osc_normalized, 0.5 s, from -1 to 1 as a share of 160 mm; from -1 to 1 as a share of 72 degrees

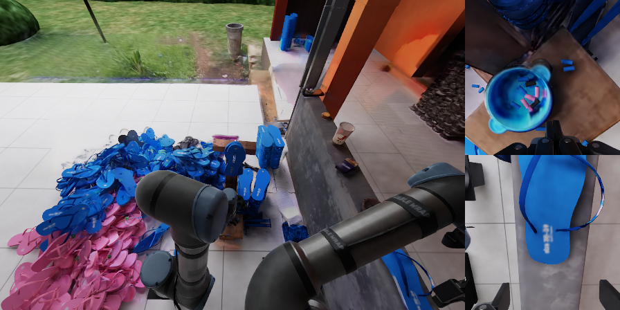R -93 -566 638, -25 -1 -97, 2 -100 0, 88. L 277 -2 163, -1 0 -100, -71 -71 0, 4. Camera -112 -6 1205, 65 -1 -76, 1 -100 2

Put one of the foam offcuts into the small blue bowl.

[0.000, 0.000, 0.000, 0.000, 0.000, 0.000, -1.00, 0.085, 0.018, -0.129, 0.002, -0.001, -0.008, 0.64]
